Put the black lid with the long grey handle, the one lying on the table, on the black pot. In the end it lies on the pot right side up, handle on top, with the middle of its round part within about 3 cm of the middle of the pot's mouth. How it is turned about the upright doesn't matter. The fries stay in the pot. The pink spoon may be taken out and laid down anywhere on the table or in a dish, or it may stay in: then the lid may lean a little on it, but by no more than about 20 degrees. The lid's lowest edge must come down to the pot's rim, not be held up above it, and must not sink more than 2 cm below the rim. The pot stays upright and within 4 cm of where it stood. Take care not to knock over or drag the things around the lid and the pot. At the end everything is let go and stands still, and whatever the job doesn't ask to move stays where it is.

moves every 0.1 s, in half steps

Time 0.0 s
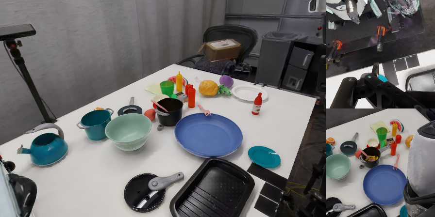C532 R583551325517596477416502446088e676466284

R472510505502512499460
R445520512504522499460
R445520510504522499460
R430524512505530497468
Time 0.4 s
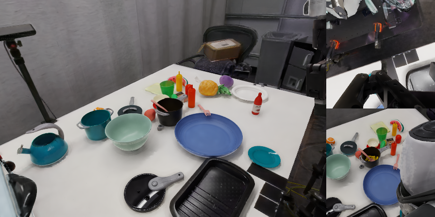C532 R578554326515596478412503452062e673465286

R419526517507538498477
R430520514507534498486
R424522515507538498500
R419522516507544498500
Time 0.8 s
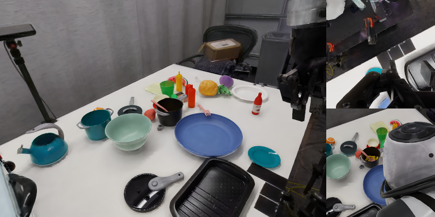C532 R569558328513597480405506468043e665462289

R412524518509550498500
R408526517509552496500
R410528517509554496500
R410528517509554496500
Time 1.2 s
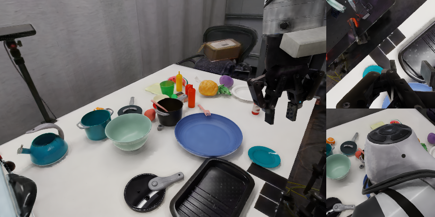C532 R557562330509598483401508493043e656461293

R412526520509554496500
R416526521509554496500
R417526523512554495500
R419526526512552495500
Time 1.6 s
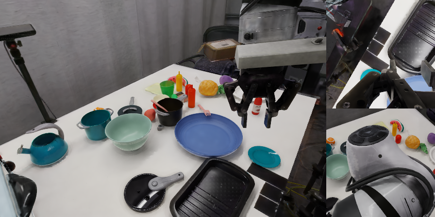C532 R546566332506599486403509520043e647460299

R419526524514552495500
R419526524514552495500
R417528523511554497500
R417528523511554497500
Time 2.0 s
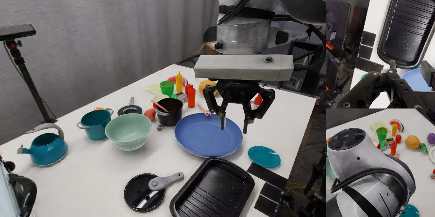C532 R536570334505600492411508546043e639460306

R415530525511554497500
R413534524511554497500
R411538524511554497500
R409542523511554497500
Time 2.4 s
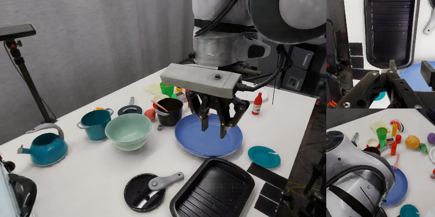C532 R525574338505600497427506568043e630462315

R406548520509552498500
R402552517509552498500
R422542512506538500500
R426546513506534500500
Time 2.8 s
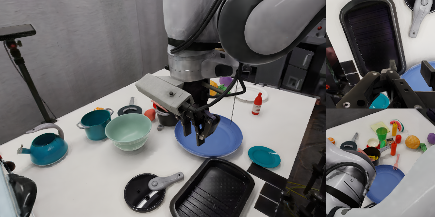C532 R514581340506600501444503583043e619468325

R434546515506532500500
R437546518507530498500
R446540515504524499500
R455538513504516499500
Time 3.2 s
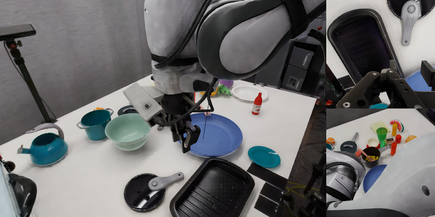C532 R507587341507600502456501590043e612473330

R463532513502510499500
R470528513502506499500e464524496
R474524512e467518491
R477520508
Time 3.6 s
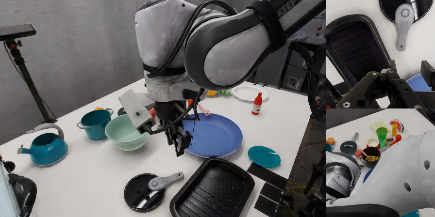C532 R504592343508600503458500591043e607476331

R477518500
R479516501
R479518503
R482514504
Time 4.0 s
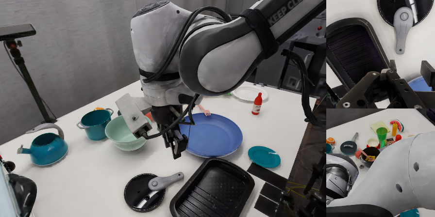C532 R502594343508600503458500591043e605477330

R485510502e485506488
R487506501e489504487
R490504499
R491500495
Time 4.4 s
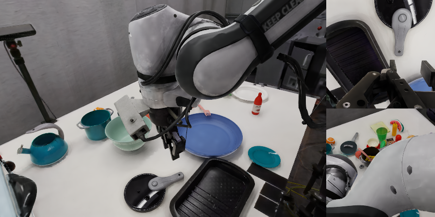C532 R501595343508600504459500591043e604478330

R494500498
R496500501
hold
hold
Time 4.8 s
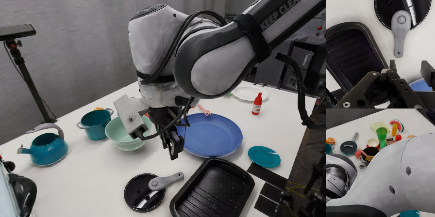C532 R500595343508600503459500591043e603478329

hold
hold
hold
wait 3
R498528499
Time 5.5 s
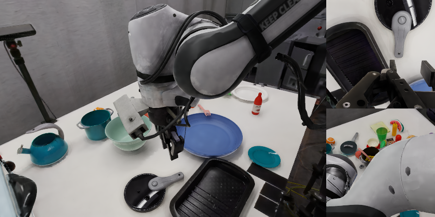C532 R500595343508600503459500591043e603479329

R498556501
R498584501
R499602502
R501600504e460534495
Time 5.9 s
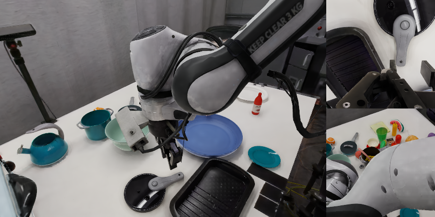C532 R499606343507600501459502591043e599482331

R503588505e464530488
R501570502
R501552496
R503536497
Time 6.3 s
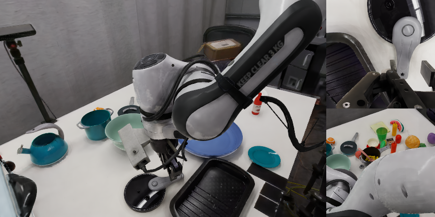C532 R499617343508600503459501591043e594487329

R502530501e488508484
R502524501e489506480
R502522499
R502516494
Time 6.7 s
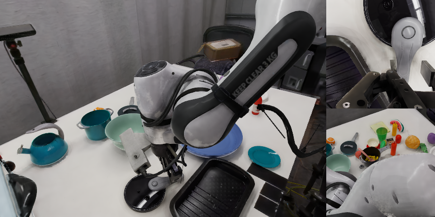C532 R499621343508600503459500591043e592488328

R503516495
R507518498
R507516498e495502482
R509512496e496498478
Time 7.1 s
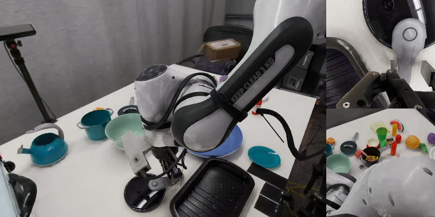C532 R499623344507600503459500591043e591489327

R512508495
R512504493
R512504493
R514504495
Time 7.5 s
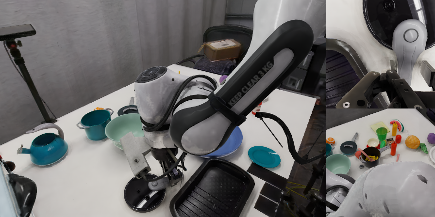C532 R499623343507600503459500591043e590489325

R514502495
R514502495
R514502495
R512502495
R509498496
R507496498
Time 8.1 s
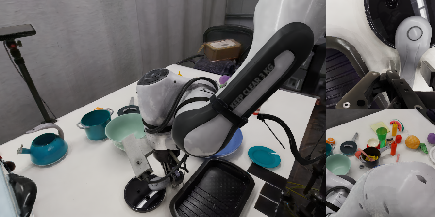C532 R501625343508600503459500591043e590489325

R504492499
R502492499
R502492499
R501496498
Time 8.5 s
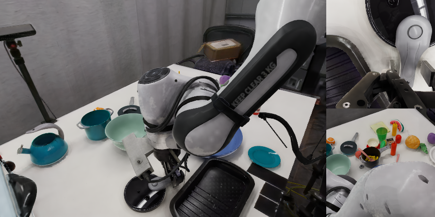C532 R501624343507600503459500591043e591489325

R500498500
R500500500
hold
hold
R500502500500500500460
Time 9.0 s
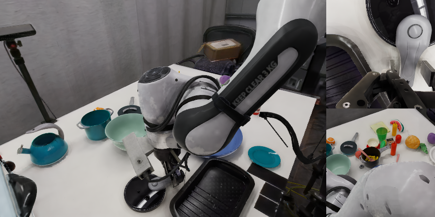C532 R501623343507600503459500591041e591488325

R500502500500500500460
R500502500500500500461
R500502500500500500470
R500502500500500500474
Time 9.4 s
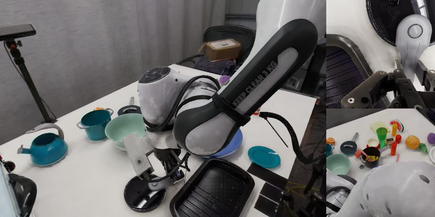C532 R501623343507600503459500591026e591488325

R500502500500500500474
R500502500500500500474
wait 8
R503472503
R507442506
R509412536500498500490
R512386563500494500490
R517376590500486500490
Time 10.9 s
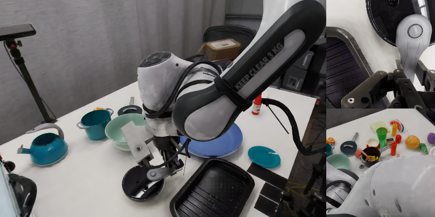C532 R500614348506600504457499590026e595485325

R518378604500478500490
R515390612500470500490
R511402615501466498490
R504424607501466498490
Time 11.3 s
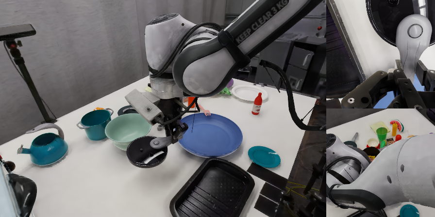C532 R502599365503600506444497583026e602479329

R500442601501466498490
R498454593501468498490
R498466591501468498490
R495472594501468498490
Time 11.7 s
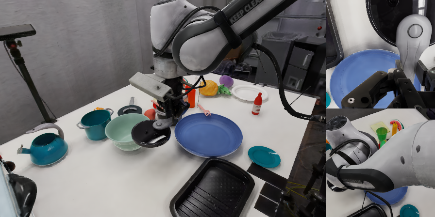C532 R503593379500600507431495572026e604479333

R495478596501470498490
R492486599501468498490
R489492601501468498490
R488498600499468498490
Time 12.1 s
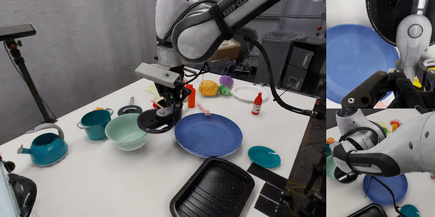C532 R504590394497600508421493560026e604481337

R486502600498468499490
R485504602498468499490e475548545
R486504600498470499490e475550545
R483504601498472499490
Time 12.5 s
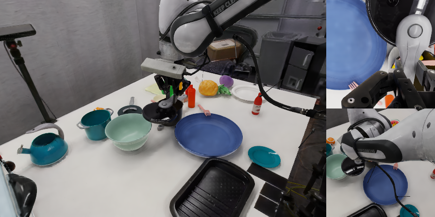C532 R503591408495600508412491547026e603485343

R485504602500472500490
R485504602498472499490
R487506602499474498490
R486506598498476499490
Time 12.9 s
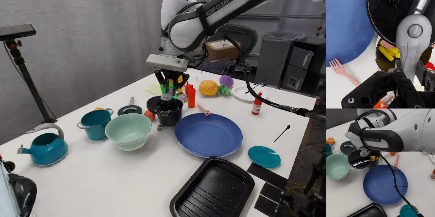C532 R503591422493599509406490534026e601491349

R485506587498480499490
R485506572496484499490
R486504546496490499490
R486502538496492499490
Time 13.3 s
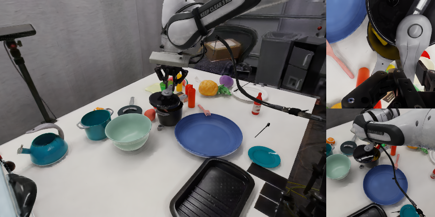C532 R503592433491599509404489526026e600497354

R487500532496494499490
R490500530494494498490
R492500531494494498490
R494502529494496498490
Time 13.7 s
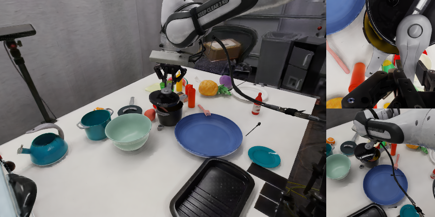C532 R502592436491599509403489523026e599501356

R495502528
R495504526496496499490
R496502524
R495502517
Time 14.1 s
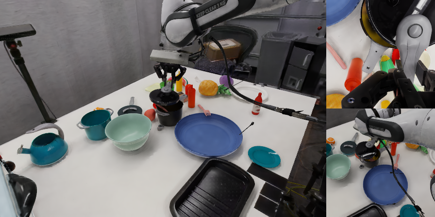C532 R502592440491599509403489521026e599503358

R497502512
R498500508
R499500504
hold
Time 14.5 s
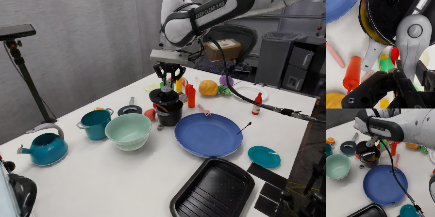C532 R501592440491599509403489520026e598505359

hold
R499500504
R497500505
R497500503
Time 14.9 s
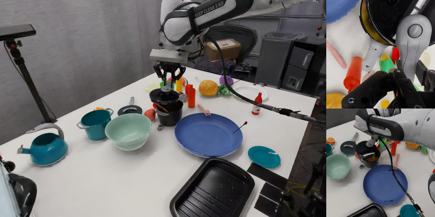C532 R501592441491599507403490521026e598506359

hold
hold
hold
hold
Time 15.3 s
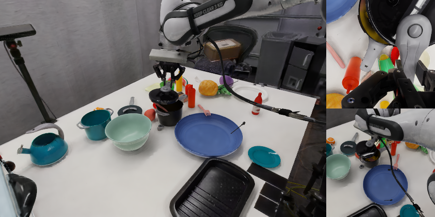C532 R501592441491599507403490521026e598507360

hold
R525506509499498498490
R541514515497496497490
R549516519497496497490
R543528516
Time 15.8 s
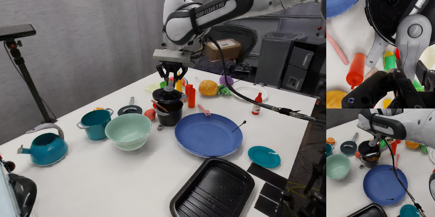C532 R505594444492600506402491520026e599507361

R533532507
R521534497
R512532495499498502490
R505526497
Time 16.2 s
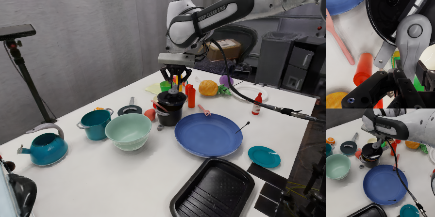C532 R509598444494600503402494519026e600508362

R502524501
R501524502
R499524502
R499522502
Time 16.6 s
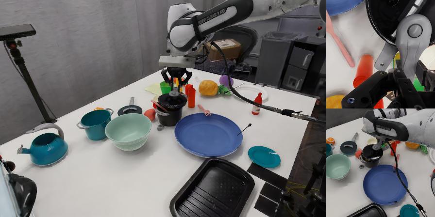C532 R509601444494600503402494519026e600508362

R498518501
R498514501
R498508501
R498506501
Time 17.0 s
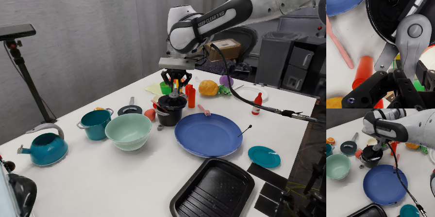C532 R509602444494600503402494519026e600509363

R499504502
R499504502
R502504501
R502500499
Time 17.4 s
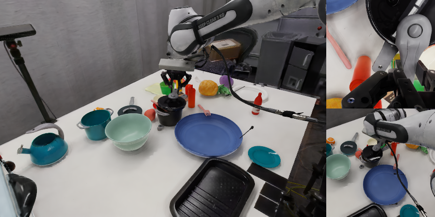C532 R509603445492600504402492519026e600509363

R503496497
R503494495
R503494495
R503494497
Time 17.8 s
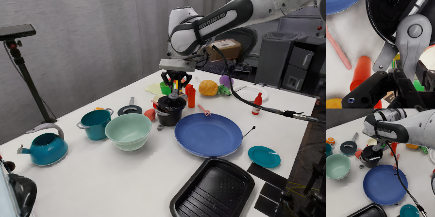C532 R509603444492600504402491519026e600508363

R502496499
hold
hold
hold
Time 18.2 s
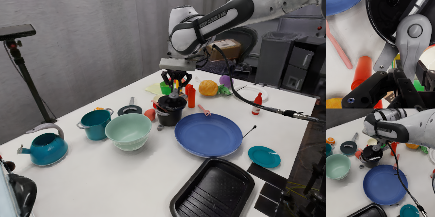C532 R509603444492600504402491518026e600507362

hold
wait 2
R499500502500500500518
R499500502500500500518
R499500502500500500518
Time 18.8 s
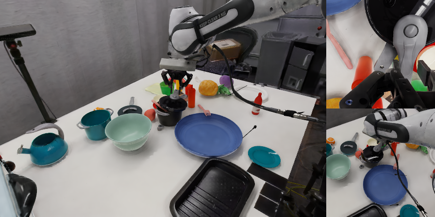C532 R509603444492600504402491519037e600507362

R499500502500500500510
hold
hold
hold
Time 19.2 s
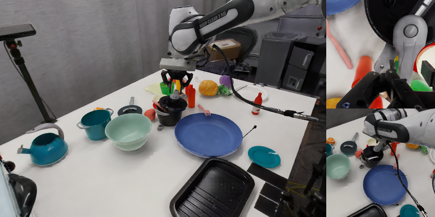C532 R509603444492600504402491519044e600507362

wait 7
R498482499
R499466498
R497432489
R500406477
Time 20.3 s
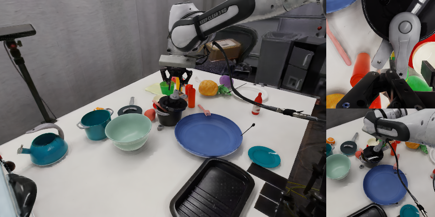C532 R508598445491599506402490519044e601506362

R499386458497500497540
R499376444497500495540
R498388437497500495540
R499406434497502495532
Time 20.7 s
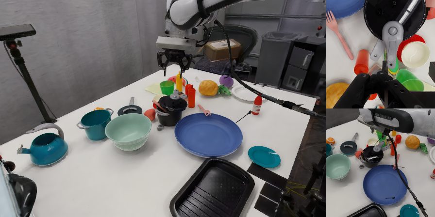C532 R506580440490599505402489517069e603499358

R506446448497504495524
R512478464497504495515
R516500477497504495507
R519510484497504495500
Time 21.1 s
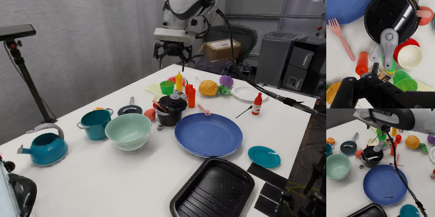C532 R505574436490599505402489516088e603495356

R516510486497504495500
R516506488499504496500
R513500489
R510496492
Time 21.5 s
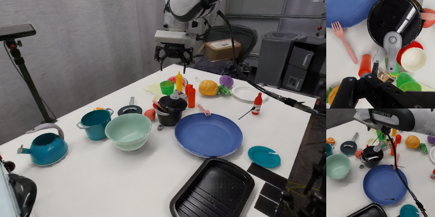C532 R506576435491600504402491518088e604494355

R507494498
R504496499
hold
R501504504
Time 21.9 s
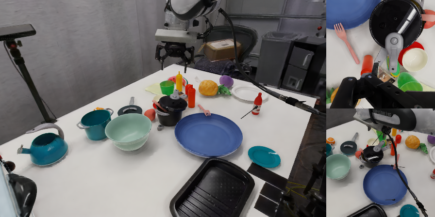C532 R507575434492600504402491518088e604493355

R499504504
R498502506
R498502506
R498502506
R497502505
R497502503
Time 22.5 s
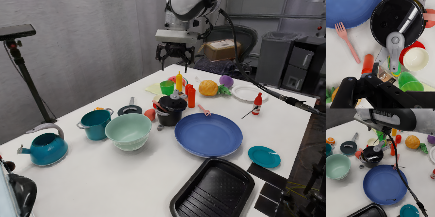C532 R508575434492600504402492518088e604493355

R495502503
R495502503
R495502503
R495502503
R495502503
R495502503
R495500503
R497500503
R497500503
R497500503
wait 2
